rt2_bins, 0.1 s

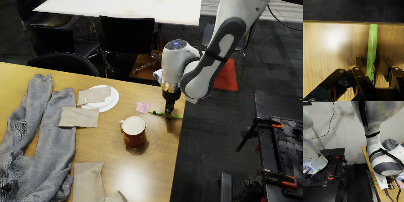R 534 -145 15, 0 1 -100, -3 100 1, 36. Camera 471 423 683, 17 -67 -72, -97 -25 0

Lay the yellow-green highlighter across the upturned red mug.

0 128 128 128 128 128 128 255
